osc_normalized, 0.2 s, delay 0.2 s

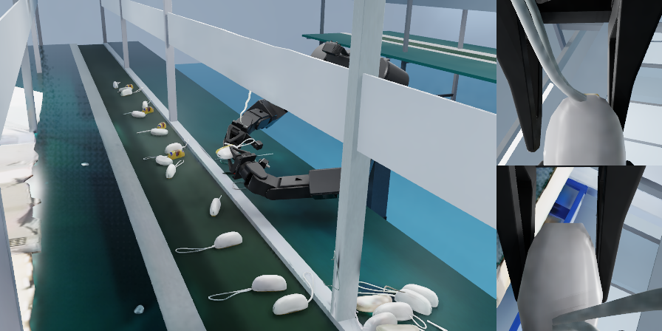R 480 -45 227, 66 74 -15, -19 36 91, 35. L 479 -14 208, 29 -86 41, 21 -36 -91, 29. Camera 1038 1681 808, -33 -88 -34, -94 35 0

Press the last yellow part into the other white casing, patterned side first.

[0.113, -0.102, 0.033, -0.019, 0.055, 0.119, 0.28, 0.000, 0.000, 0.000, 0.000, 0.000, 0.000, 0.67]
